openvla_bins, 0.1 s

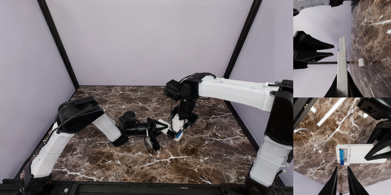R 158 137 637, 0 75 66, -77 -42 48, 21. L 93 149 686, 100 -4 4, 1 76 65, 17. Camera 657, -1 -77 -64

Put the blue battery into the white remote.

128 129 129 129 128 128 0 128 128 128 128 128 128 0
